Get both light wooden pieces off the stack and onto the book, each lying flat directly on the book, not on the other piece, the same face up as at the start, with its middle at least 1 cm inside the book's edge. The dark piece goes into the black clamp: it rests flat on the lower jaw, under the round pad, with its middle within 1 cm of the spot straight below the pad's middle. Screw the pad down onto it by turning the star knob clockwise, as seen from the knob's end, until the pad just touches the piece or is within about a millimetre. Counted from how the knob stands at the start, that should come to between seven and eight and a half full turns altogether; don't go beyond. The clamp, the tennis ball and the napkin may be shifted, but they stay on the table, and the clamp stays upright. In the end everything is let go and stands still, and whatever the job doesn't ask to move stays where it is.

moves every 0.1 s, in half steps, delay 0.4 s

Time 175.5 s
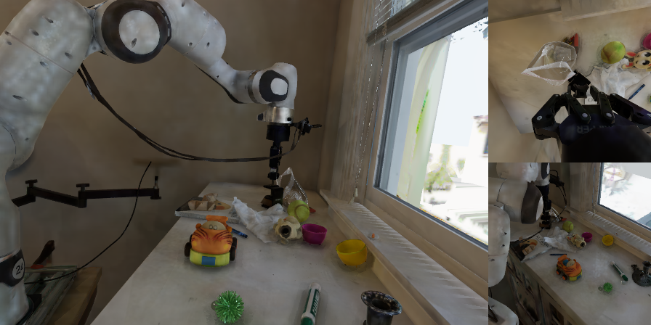C508 R527545472500600500480500402046e439462392

hold
hold
hold
hold
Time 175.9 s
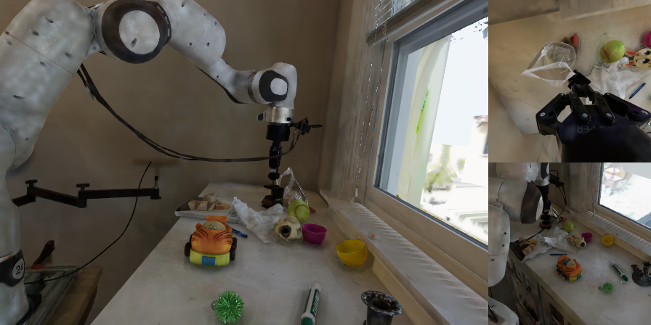C508 R527545472500600500478500402032e439462392

hold
hold
hold
hold
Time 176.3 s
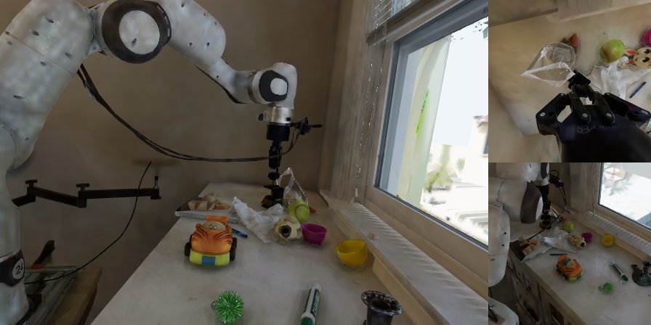C508 R527545472500600500477500403032e438462392

hold
R499500499501512501468
R499504499501524501468
R499506499501538501469
R500508500500546500469
R500508500500580500469
R500508500500610500490
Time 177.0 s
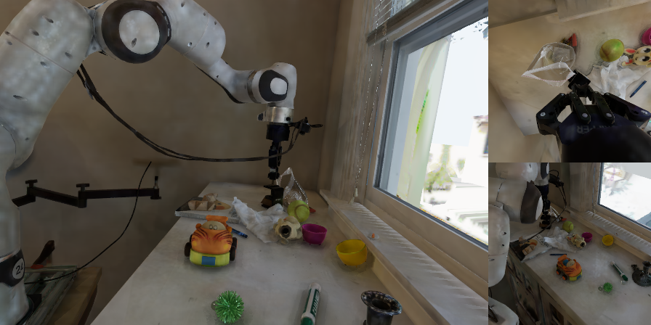C508 R527544472500600500474500403031e438462393

R500510500501632499490
R500510500501642499490
R503510500501648499490
R503510500501650499490
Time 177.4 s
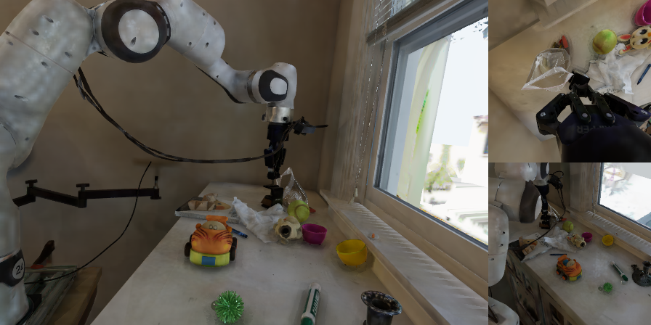C508 R527544472500600499447499415031e438462393

R501510501501650499490
R501510501500650497490
R501510501500650497490
R501510501500650497490
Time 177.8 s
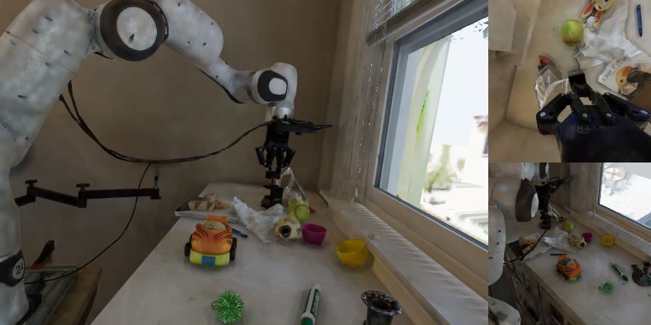C508 R527545472499600499404499471031e436462395

R501510501500650497490
R501510501501650499490
R501510501501650499490
R500510500500650497490
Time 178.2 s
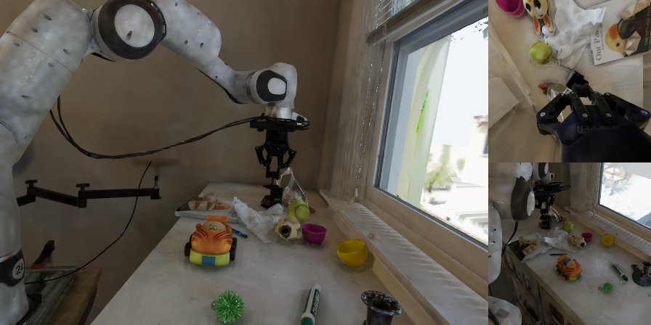C508 R527545472499600499411500546031e435462397

R500510500500650497490
R499510501500650497490
R499510501500650497490
R497510500501650499490
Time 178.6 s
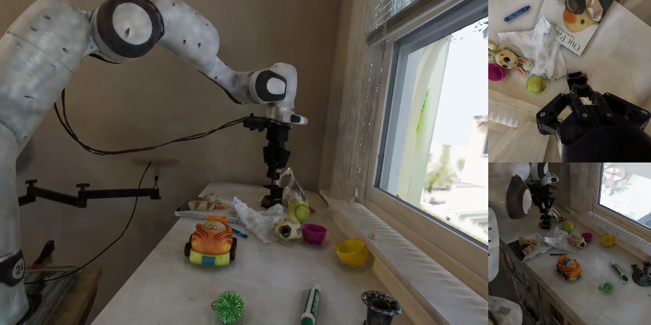C508 R527545472498600499469500595031e433462399

R497510500501650499490
R497510497501650499490
R497510497500650500490
R496510498500650500490
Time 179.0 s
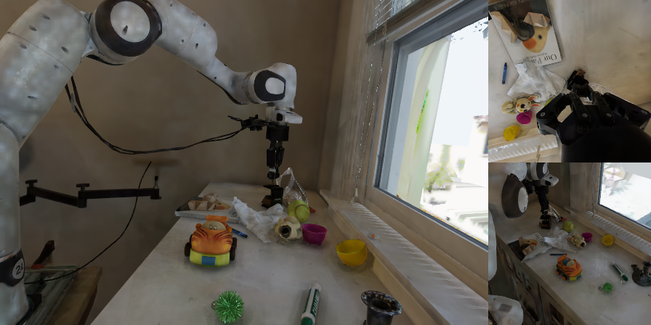C508 R527545472499600499544501590031e432462401

R496510498500624500490
R494512500500600500490
R494512500501562501490
R496512498500534503490
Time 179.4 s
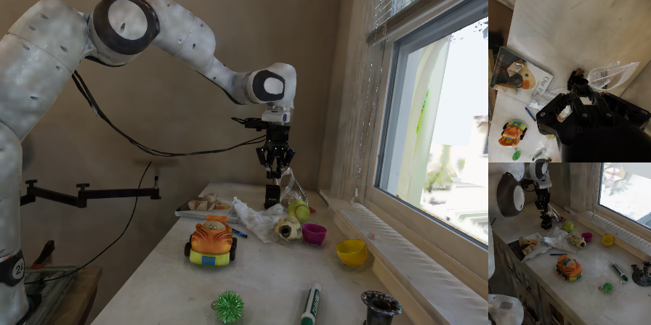C508 R527544472500600500594500533031e430462403

R496512498500516503490
R496512498500508503490
R496512498
R496512501
